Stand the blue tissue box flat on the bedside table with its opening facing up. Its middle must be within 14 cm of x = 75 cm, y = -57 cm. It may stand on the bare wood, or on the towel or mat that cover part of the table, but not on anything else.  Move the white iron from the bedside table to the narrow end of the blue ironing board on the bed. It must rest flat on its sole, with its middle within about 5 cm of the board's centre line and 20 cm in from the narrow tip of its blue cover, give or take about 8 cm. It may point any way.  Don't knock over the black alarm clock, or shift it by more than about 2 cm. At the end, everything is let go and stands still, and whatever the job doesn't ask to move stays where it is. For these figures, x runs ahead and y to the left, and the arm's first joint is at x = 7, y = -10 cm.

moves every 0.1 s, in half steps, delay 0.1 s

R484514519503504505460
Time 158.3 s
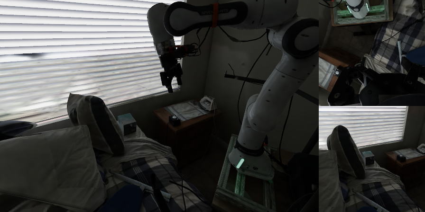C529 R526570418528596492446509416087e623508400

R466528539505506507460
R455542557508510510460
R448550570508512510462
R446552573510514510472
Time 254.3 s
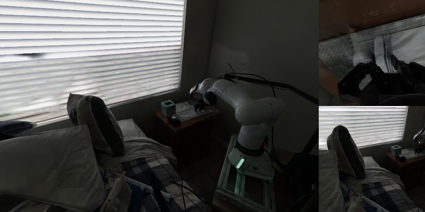C529 R608708603490598519404496471044e603598483

R504506503500504500460
R502508500500504502460
R502508498498504502469
R502510498498506502478
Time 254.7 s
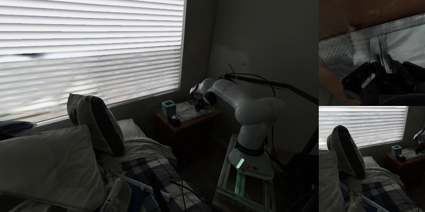C529 R608708604490598519404496471009e604598483

R505510497498504500487
R499510496
R495508495
R495508495
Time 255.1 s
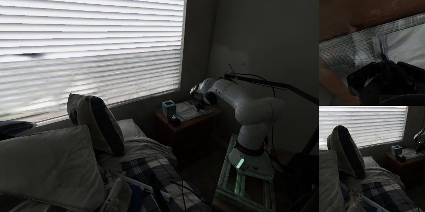C529 R609708604490598519404495473000e605598483

R495508495
R495508495
R495508495
R495508495
R495508495
R495508495
R495508495
R495508495
R495508495
R495508495
R495508495
R495508495
R495508495
R495508495
R495508495
R495508495
R495508495
R495508495
R497502495
R498494498
R503490496
R507486497
R513486496
R519486495
R525486495
R530486493
R526486493
R526486491
R524486490
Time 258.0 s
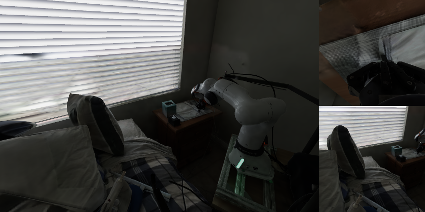C529 R612708604490598519404495474000e606598484

R520486490
R516486489
R512486490
R508486489
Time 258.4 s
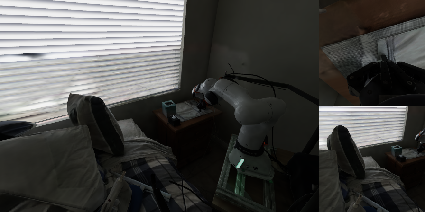C529 R613708604490598519403496474000e606598484

R508486489e498470502
R508486489e498470502
R506486489
R503486492
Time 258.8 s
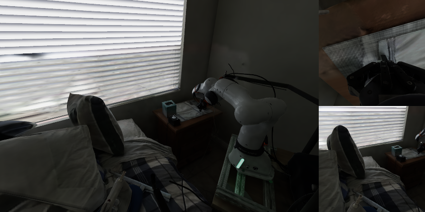C529 R615708603491598518404496473000e606597484

R498486498
R496486501
R493486505
R495488507
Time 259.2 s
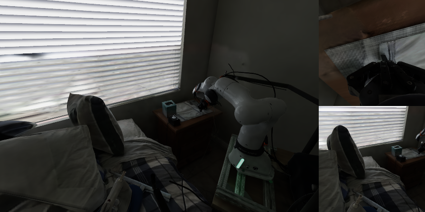C529 R615707602490598518404495472000e606595484

R497492506
R499496504
hold
hold
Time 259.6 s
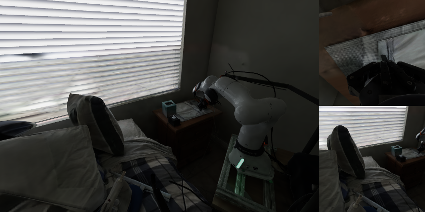C529 R614706603490598518404495472000e606594484

hold
R503500507502516500540
R504498513502532498540
R505496517504544499540
R507494520504550499532
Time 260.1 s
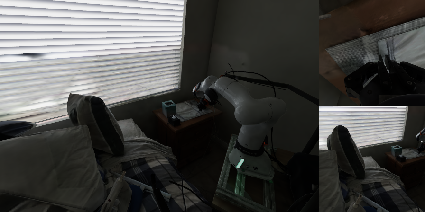C529 R615705604492597521401495485025e605594484

R506496521505554497523
R508498522505556497515
R509510520503544496506
R505522517503534496500
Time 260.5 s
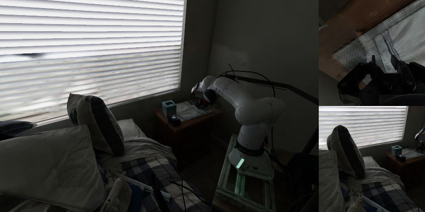C529 R615703606497597523400495508044e603594483

R503532515502520498500
R501536514502512498500
R501534514502506498500
R499528516
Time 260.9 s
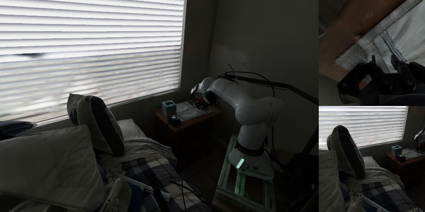C529 R616706606499597523401496514044e603596483

R501524516
R503520517
R509516516e528524505
R512514514e528518505
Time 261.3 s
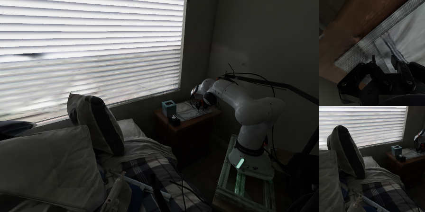C529 R617707606500597523401497514044e604598483

R512512512
R512506510
R513504508
R511504504
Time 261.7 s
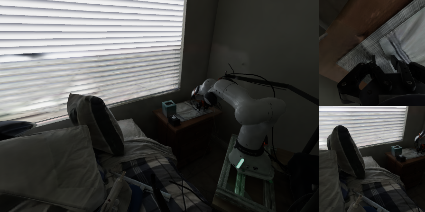C529 R619708606501597524401498514044e605598483

R511504504
R512504502
R510504502
R506504501
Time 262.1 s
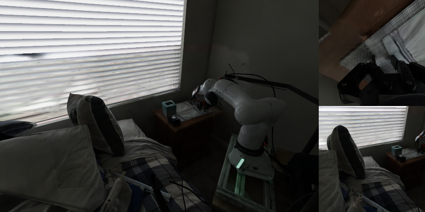C529 R621708607501597524401497515044e606598484

R502504500
hold
hold
hold
hold
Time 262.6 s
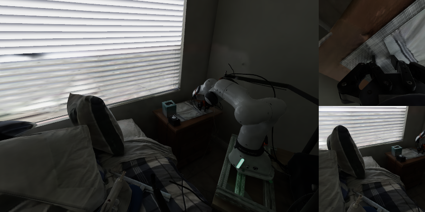C529 R621708607501597524401497516044e607598484

R498504500
R498504500
R498504500
R498504500
